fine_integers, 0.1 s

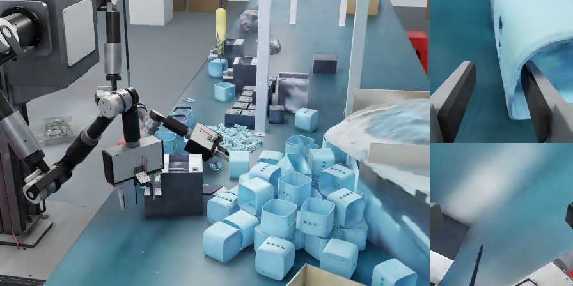R 395 -412 112, 1 3 -100, -69 -72 -3, 82. L 580 34 38, 87 3 -48, 4 -100 0, 28. Camera 850 -1698 881, -17 90 -41, 98 19 0
39451,-41235,11169,-28860,11630,-21,8200,57982,3378,3831,-26892,-463,-15866,2789

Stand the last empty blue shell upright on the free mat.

39480,-41248,11198,-28872,11616,-11,8199,57985,3397,3819,-26897,-444,-15841,2612
